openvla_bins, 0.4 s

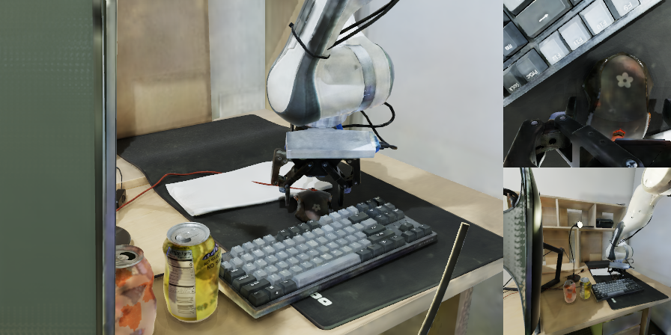R 109 65 1095, 0 87 50, -100 0 1, 88. Camera 484, 0 -93 -37

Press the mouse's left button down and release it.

128 106 120 128 128 128 243
